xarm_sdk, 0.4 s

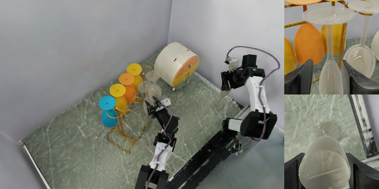R 167 -450 197, 54 -18 -82, -33 -95 -1, 53. L 331 -20 301, 97 -20 14, -21 -97 7, 38. Camera -65 369 1153, 43 -37 -82, -65 -76 0
right.set_servo_cartesian([167.3, -449.9, 196.9, -179.0, -34.8, -19.6])
right.set_gripper_position(517)
left.set_servo_cartesian([331.1, -19.9, 301.4, 27.4, -80.7, 140.5])
left.set_gripper_position(370)

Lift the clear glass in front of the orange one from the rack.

right.set_servo_cartesian([167.1, -450.1, 185.8, -179.9, -35.6, -19.1])
right.set_gripper_position(367)
left.set_servo_cartesian([357.4, -29.3, 296.7, 30.0, -79.5, 137.0])
left.set_gripper_position(374)
